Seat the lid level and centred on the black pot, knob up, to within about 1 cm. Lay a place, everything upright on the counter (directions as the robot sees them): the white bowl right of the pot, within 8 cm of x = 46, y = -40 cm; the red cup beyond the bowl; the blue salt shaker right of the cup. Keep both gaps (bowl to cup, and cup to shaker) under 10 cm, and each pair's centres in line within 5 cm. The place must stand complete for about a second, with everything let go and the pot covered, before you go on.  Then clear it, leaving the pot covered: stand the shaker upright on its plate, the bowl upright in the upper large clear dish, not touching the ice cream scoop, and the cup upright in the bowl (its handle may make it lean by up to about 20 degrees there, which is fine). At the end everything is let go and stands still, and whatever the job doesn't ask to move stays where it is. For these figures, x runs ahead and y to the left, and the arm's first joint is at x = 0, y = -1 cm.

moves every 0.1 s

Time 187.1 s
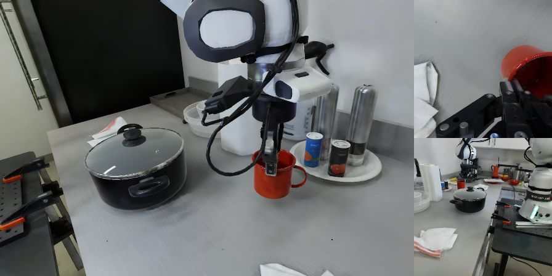C526 R527572351500600504532496595004e420453348

R502501500
R502501500
R502501500
R502501500
R502501500
R502501500
R498493505500501499497
R493484510
R480471526499503499497
R465458540499504499497
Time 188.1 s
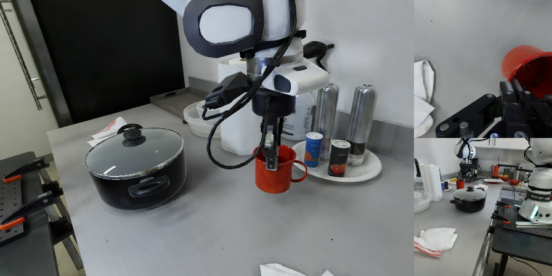C526 R527569354502600504533496594004e418451350

R449450553498505499497
R437446559498506499497
R429447560497507499497
R425451558497507499497
